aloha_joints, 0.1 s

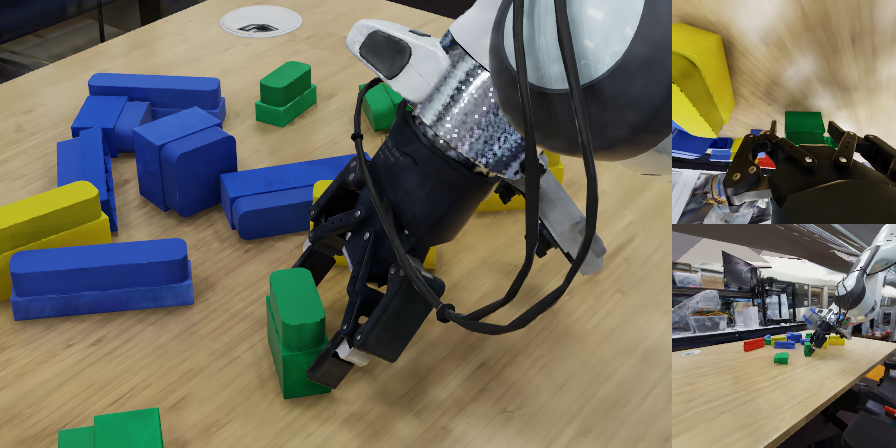R joints -61 42 51 -157 -8 200 -66, 458 77 24, 38 43 -82, -76 65 -1, 88. Camera 111 500 464, 51 -67 -54, -80 -61 0
[-1.067, 0.734, 0.887, -2.739, -0.133, 3.486, -1.151, 1.00]

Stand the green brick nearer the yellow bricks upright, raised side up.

[-1.206, 0.660, 1.010, -2.788, -0.154, 3.416, -1.107, 1.00]
